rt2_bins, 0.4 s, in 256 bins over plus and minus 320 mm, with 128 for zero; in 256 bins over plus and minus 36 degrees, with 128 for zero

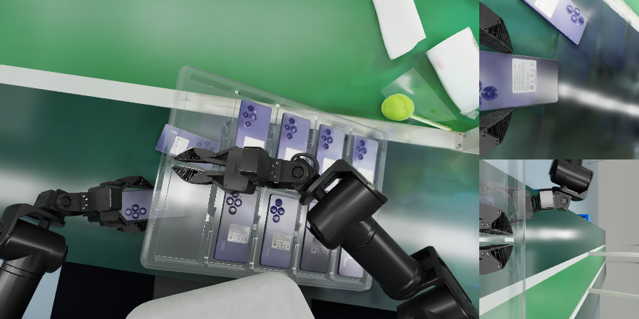R 326 118 249, 10 94 -33, 99 -10 0, 11. L 251 211 31, 7 -64 -77, -99 -12 1, 76. Camera 216 -13 1011, 16 1 -99, 6 -100 0

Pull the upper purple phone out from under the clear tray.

0 128 128 128 128 128 128 254 148 169 132 127 128 130 89
